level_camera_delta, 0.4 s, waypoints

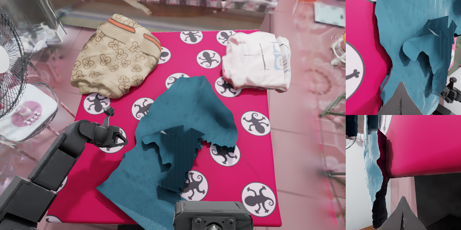R 83 861 -21, -75 45 49, 47 88 -8, 0. L -181 771 288, 68 73 3, 72 -66 -20, 0. Camera 849, -1 89 46, 100 1 0

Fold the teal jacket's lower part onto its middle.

R501500502500501501500 L531505536500500501500
